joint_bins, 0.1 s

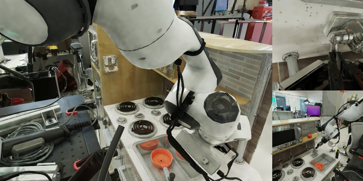R joints -37 74 33 -86 33 166 -77, 732 -64 77, 46 46 -76, -35 88 33, 9. Camera 295 -485 534, 31 85 -42, 94 -34 0

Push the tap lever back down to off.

124 126 132 125 127 129 118 110
